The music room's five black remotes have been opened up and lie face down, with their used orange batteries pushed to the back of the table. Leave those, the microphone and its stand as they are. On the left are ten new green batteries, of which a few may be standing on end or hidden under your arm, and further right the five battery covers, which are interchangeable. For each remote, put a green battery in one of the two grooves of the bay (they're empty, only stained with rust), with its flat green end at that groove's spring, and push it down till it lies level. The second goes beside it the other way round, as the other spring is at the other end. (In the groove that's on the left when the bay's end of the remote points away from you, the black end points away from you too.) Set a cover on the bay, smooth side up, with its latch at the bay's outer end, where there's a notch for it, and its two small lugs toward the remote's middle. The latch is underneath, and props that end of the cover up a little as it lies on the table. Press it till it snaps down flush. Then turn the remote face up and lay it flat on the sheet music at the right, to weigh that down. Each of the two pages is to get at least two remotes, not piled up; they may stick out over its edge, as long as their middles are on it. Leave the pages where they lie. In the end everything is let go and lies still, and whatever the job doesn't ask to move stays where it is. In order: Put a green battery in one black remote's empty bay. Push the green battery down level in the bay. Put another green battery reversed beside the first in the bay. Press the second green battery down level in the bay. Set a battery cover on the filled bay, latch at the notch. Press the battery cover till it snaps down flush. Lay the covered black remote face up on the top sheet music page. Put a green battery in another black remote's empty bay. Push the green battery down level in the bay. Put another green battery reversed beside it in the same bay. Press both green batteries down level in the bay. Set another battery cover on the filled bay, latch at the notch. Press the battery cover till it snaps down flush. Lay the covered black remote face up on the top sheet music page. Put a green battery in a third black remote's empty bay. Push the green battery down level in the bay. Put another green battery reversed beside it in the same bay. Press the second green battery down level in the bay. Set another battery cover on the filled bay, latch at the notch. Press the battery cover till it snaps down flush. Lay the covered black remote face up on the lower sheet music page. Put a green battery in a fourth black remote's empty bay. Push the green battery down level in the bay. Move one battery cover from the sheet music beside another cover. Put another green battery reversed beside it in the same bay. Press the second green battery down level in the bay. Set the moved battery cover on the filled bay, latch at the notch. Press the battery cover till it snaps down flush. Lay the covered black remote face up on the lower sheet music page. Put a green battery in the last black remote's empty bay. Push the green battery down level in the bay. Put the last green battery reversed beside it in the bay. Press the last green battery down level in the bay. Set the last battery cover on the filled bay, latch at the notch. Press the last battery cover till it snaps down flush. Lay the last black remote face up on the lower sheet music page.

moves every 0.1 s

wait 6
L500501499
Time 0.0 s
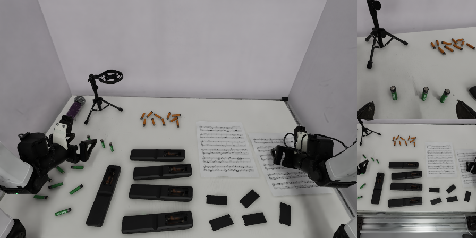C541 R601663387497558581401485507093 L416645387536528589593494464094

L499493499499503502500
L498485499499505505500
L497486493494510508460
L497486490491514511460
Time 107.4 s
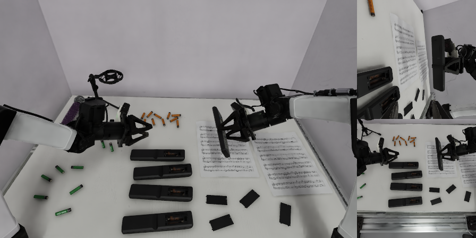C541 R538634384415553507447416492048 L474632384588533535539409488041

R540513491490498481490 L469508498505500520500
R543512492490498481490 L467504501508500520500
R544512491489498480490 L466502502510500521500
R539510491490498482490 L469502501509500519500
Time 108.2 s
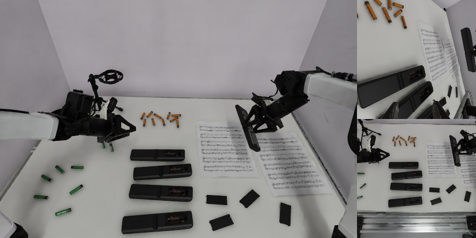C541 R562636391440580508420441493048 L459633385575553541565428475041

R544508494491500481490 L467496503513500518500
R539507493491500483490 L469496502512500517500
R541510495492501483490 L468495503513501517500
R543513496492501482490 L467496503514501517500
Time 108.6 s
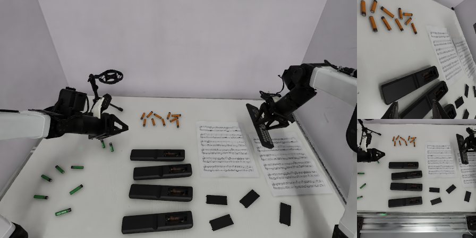C541 R574636394455589510411455493048 L452633386568557546573441466041

R540515496492501483490 L469497503513501516500
R541519498493501483490 L469497503514501516500
R541524497494501483490 L470500502514502516500
R541525497494501483490 L469503501514502516500
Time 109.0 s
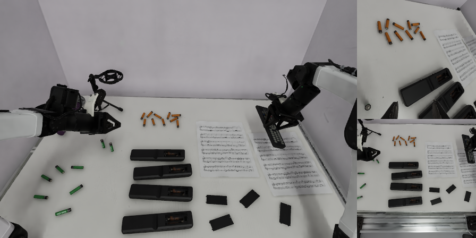C541 R586640397470595511404471494048 L445630389562557554579456457041

R542527499495501482490 L468513500514502516500
R543530502495501482490 L468522499514502516500
R542530502496501482490 L469526500514503515500
R542533502496502483490 L468529502516504516500
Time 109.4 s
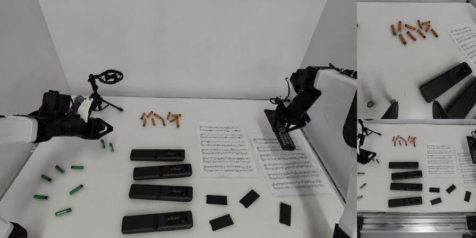C541 R598647400487598512401488494048 L437635390556558559582472450041

R541534501496502484490 L467532504517504516500
R534532497495502487490 L472532503515504515500
R524533492493502491490 L473532501513504513500
R514530489492502494490 L476525501513504512500
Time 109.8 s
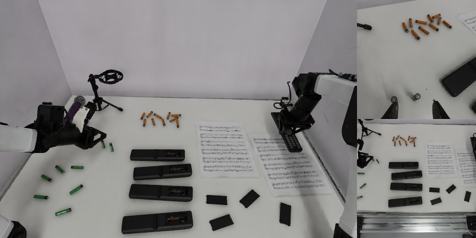C541 R607653403499599514400499495048 L430644391551556565583488445041

R508527487493502497490 L476521500512503510500
R505525486493502498490 L481519498510503508500
R503522485492502499490 L485517496507503506500
R503518485492502500490 L489515494504502504500
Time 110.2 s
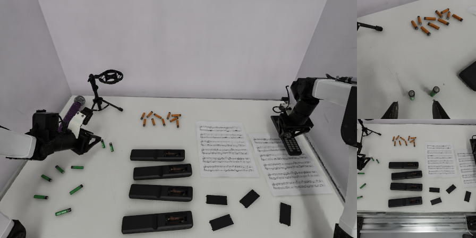C541 R608657403501599514400501495048 L424648392548554570582500443041

R502515485492502500490 L491514493502502502500
R502514484492502500490 L492515492
R502514483492502500490 L492517491
R502515483491502500490 L493516490
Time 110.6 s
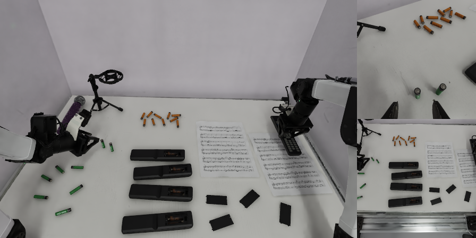C541 R608658404501599514400501495048 L422650392548552571582502443041

R501515482491502500490 L495515489496500500500
R502513483492502500490 L496514488495499499500
R502513483492502500490 L497513488495499499500
R502512483492502500490 L497513488495499499500
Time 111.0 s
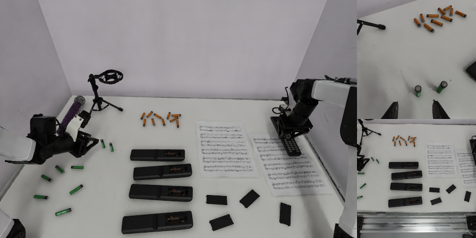C541 R608658403501599514400501495048 L422651392548552571582502443041

R502512483492502500490 L497512489495499499500
R501510484492502500490 L497511490496499499500
R501508486493502500490 L497511490496499499500
R501505489495502501490 L497510491496499499500
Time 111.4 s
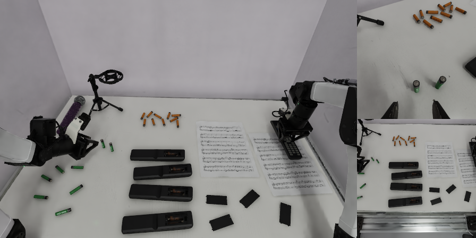C541 R608661400501600509400501495048 L421653390547554570582501443041

R501502493497502501490 L498505495
R500500497 L499502498
L500501498
R498498502 L501501498
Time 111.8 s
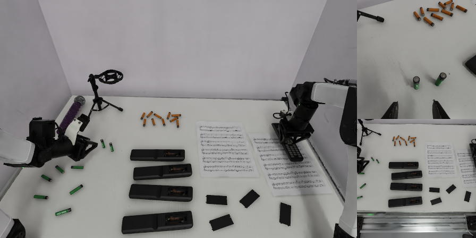C541 R609662399501600506400501497048 L421653390547554569583500444041

R498498502
R498498502
R499499503
R499498503
R499498503
R499498503
R499498503
R500499503 L501498504
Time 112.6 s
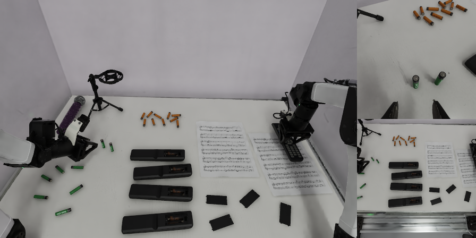C541 R609662399501600506400501497048 L421654389547555569583499444041

R500500504501499499490 L502496509499501500500
R500506504 L505501513498500499500
R500511504499499500490 L508505518497500499500
R501514504 L510508524501500498500
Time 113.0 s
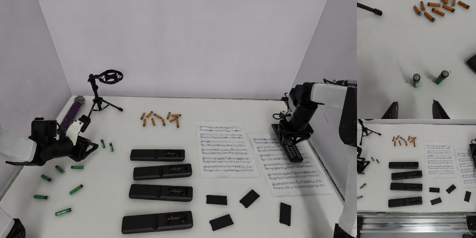C541 R609663398501600504400501497048 L421657390548557567583496444041

R501515504 L512508526505500498500
R500509505 L510501523508500499500
R500503506 L510495525511500499500
R500502504 L508490527513499500500
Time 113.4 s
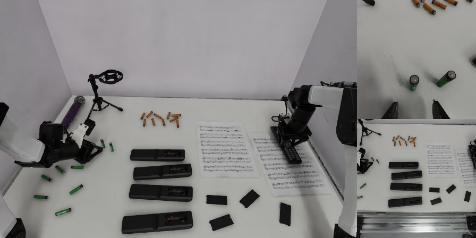C541 R609666399501600503400501497048 L424662392549557565583493444041

R500502503 L509493526512499500500
R500502502 L507494523510499500500
R500502501 L505492522510499500500
R500502500 L504491522510499501500
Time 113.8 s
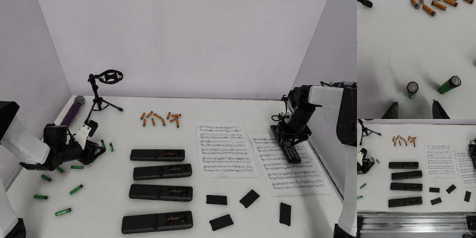C541 R609666400501600505400501497048 L425665394550555567582494444041

R500502498 L505493521509499501500
R500502497 L506494519508499501500
R500502497 L505493518508499501500
L503491518507499501500
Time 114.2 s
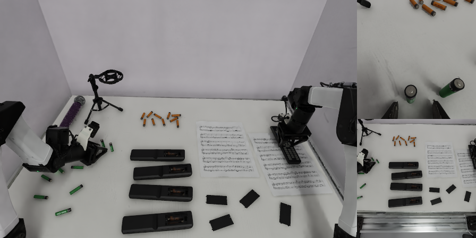C541 R609667400501600505400501497048 L426666395551554568582494443041

L502491517507499501500
L502491516506498501500
L502491516506499501500
L502491515506499501500
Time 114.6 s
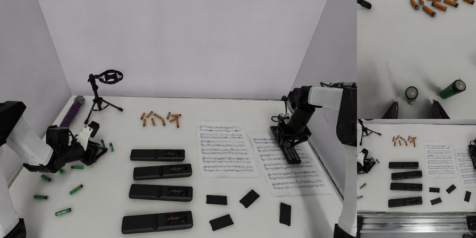C541 R609667400501600505400501497048 L426666395550553568582495443041

L502490515506499502500
L501491513505499501500
L501493509504499501500
L500497505
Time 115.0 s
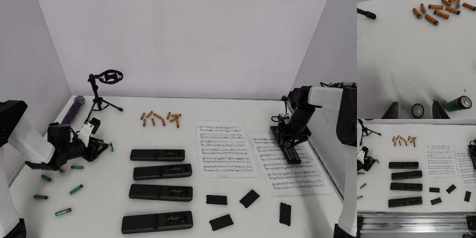C541 R609667400501600505400501497048 L427664399549550571583498444041

hold
hold
hold
hold
hold
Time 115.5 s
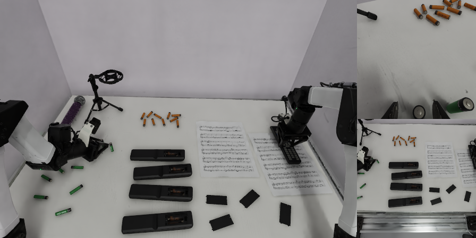C541 R609667400501600505400501497048 L427664399549550571583499444041

R500499500499500500515 L500500499500500500467
R500499500499500500515 L500500499500500500467
R500499500499500500513 L500500499500500500481
hold
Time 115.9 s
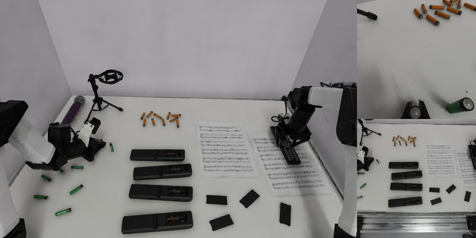C541 R609667400501600505400501497061 L427664399549550571583499444010

hold
hold
R501484506503500499500 L500490501501500500500
R501470509506500499500 L500480502503500500500
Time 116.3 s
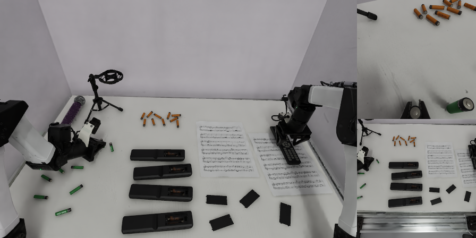C541 R609665400501600506400501497061 L427664399549550571583499444010

R501459505503500500500 L500469501
R500449500500500500500 L500458501
R499450496 L500454499
R498458490497500500500 L500456498
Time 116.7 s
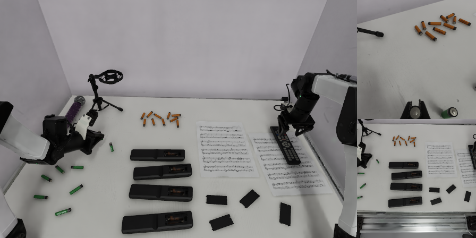C541 R609655403501600507400501497061 L427652400549546574583501444010

R499475486496500500500 L500472496496501501500
R499482489 L500487494494501502500
R500487493 L502501489489504505500
R500488496 L504508485486506508500
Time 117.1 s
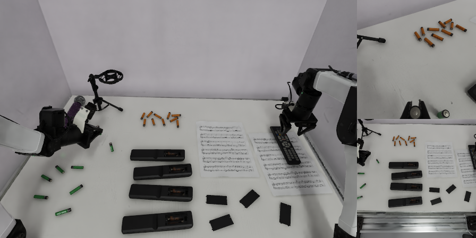C541 R609652400501600502400501497061 L427648399549550571582500443010

R500489499 L507505483484509512500
R500489500 L508501481483510514500
R500489501503500500500 L508509478480511516500
R500489501503500500500 L506519473477511517500
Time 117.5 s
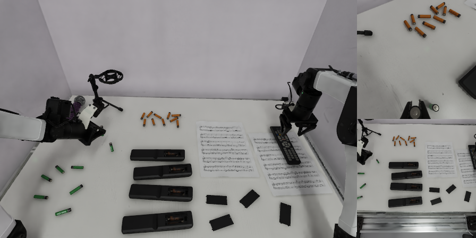C541 R609651400501600502400501497061 L431647398549564560577501436010

R500490501503500500500 L504521471476511518500
R500494501 L503521470476511519500
L502518471477511519500
R500504500 L502515471478511519500
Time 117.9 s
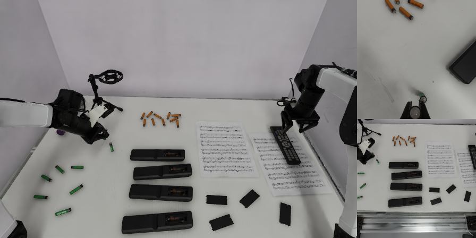C541 R609648400501600505400501497061 L434649394543579544571501429010

R500505500 L501512471478511519500
R500505500 L501511471479511519500
R500505499 L500511470479510520500
R500505499 L499510469480510520500
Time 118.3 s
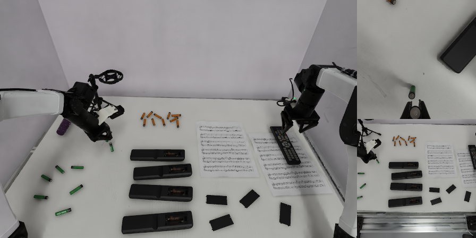C541 R609648400501600505400501497061 L437649391533590528563501423010

R500504499 L498509470480510521500
R500504498 L497507471481510521500
R500504499 L496506471481510522500
R500504499 L496506470481510522500
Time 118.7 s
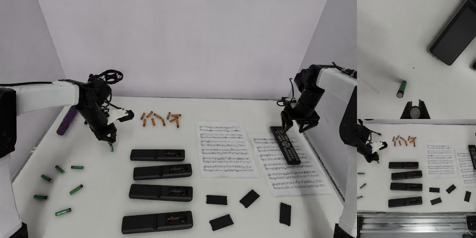C541 R609648400501600505400501497061 L441649388519597515556502417010

R500504499 L495505470482510523500
R500504499 L494504470482510523500
R500504499 L494503471483510523500
R500504499 L494502473484510523500
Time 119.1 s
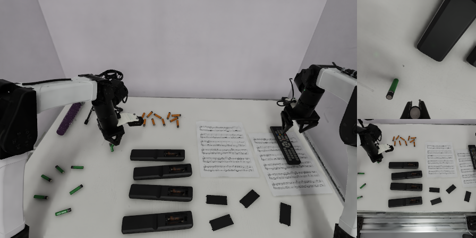C541 R609648400501600505400501497061 L445650386503600505548503412010

R500504499 L495507476486509521500
R500504499 L495512479488508518500
R500504499 L492520482490506514500
R500504499 L490524486492504510500
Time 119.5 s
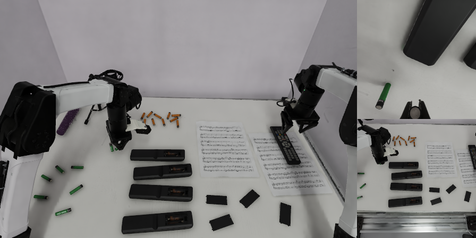C541 R609648400501600505400501497061 L447654383490600499541503409010

R500503499 L489518489494502507500
L489519489495502505500
L489521487494502505500
L489524485493501505500
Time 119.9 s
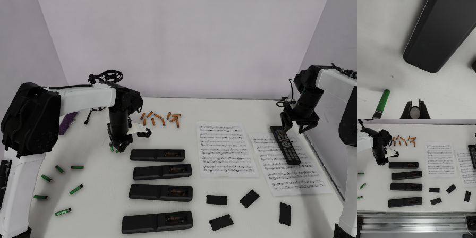C541 R609649400501600504400501497061 L447658384489599500541504409010

L489521486493501505500
L489519485493501505500
L489518484493502505500
L488517483493502505500
